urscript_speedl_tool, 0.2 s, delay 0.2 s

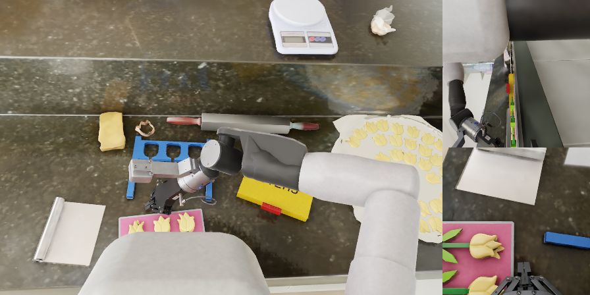R -101 828 385, -61 78 -10, -15 0 99, 0. L -159 843 160, 87 0 49, 0 100 0, 39. Camera 846, 7 82 57, 100 -9 0

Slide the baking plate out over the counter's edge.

speedl(in_tool([0.000, -0.038, 0.003, 0.01, 0.00, -0.02]), a=5) # right
rq_move(255) # right
speedl(in_tool([0.000, 0.000, 0.000, 0.00, 0.00, 0.00]), a=5) # left
rq_move(112) # left
